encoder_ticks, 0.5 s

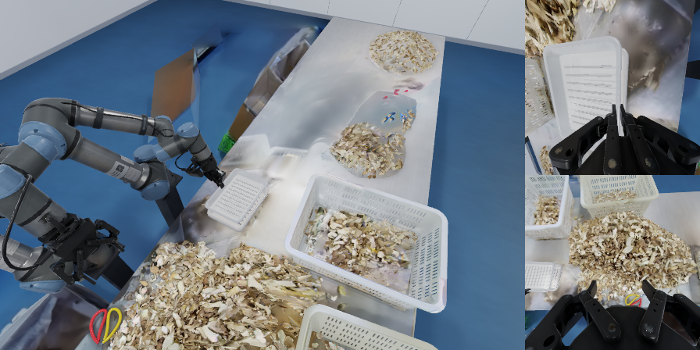R joints -73 -55 -111 -77 83 15, 373 -274 417, 47 0 -88, -3 -100 -1, 87. L joints -43 -57 -153 -45 72 138, 339 263 104, 38 -3 -92, -92 7 -39, 9. Camera 837 -349 1102, -27 58 -77, 90 43 0
1214,1427,783,1168,2987,2223,87,1559,1401,307,1532,2869,3622,9

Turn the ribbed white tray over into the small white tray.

1214,1427,783,1168,2987,2223,87,1530,1297,283,1644,2901,3598,0
